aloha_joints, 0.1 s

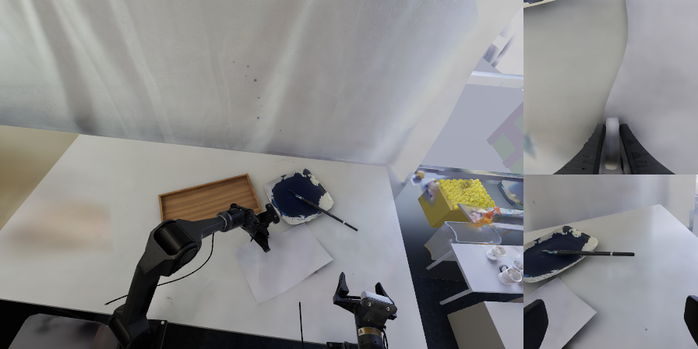R joints -12 -1 2 2 19 7, 179 -306 156, 96 -6 -28, -10 -98 -15, 100. L joints -40 122 -81 -23 31 41, 362 -22 13, 18 -34 -92, -88 -48 1, 8. Camera -81 -26 922, 63 4 -78, 10 -99 3
[-0.704, 2.132, -1.410, -0.399, 0.538, 0.721, 0.08, -0.205, -0.017, 0.036, 0.034, 0.332, 0.121, 1.00]

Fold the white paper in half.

[-0.714, 2.117, -1.405, -0.367, 0.545, 0.690, 0.00, -0.205, -0.017, 0.036, 0.034, 0.332, 0.121, 1.00]
